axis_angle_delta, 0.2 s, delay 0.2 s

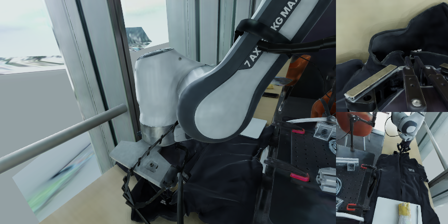R 537 398 73, 1 2 -100, 100 1 1, 10. Camera 328 621 443, 58 -70 -42, -79 -60 -8

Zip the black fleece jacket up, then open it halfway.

position: -0.4 -0.2 0.1; rotation: -0.80 0.60 -0.02 1.8; gripper: 0.0
